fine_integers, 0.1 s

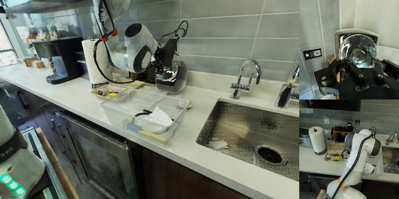R 727 77 170, 75 17 -63, -62 -15 -77, 56. Camera 90 -444 407, 61 64 -47, 70 -71 -6
72742,7731,16993,-18485,14642,-6977,5583

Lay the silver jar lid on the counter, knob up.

72932,7728,16804,-18535,14702,-6918,5615
